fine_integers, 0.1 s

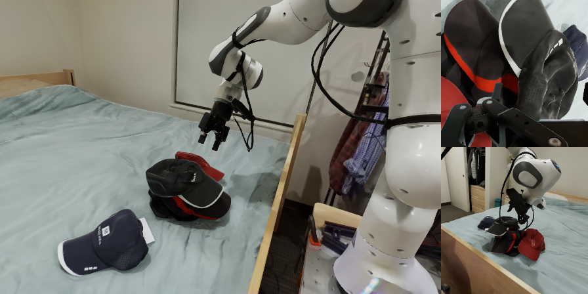R 532 -150 222, 6 54 -84, 20 82 54, 88. Camera 197 531 565, 35 -84 -41, -90 -42 9
53228,-14952,22180,3286,29901,8943,8800

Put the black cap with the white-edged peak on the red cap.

54205,-15649,21942,3326,29542,9615,8800
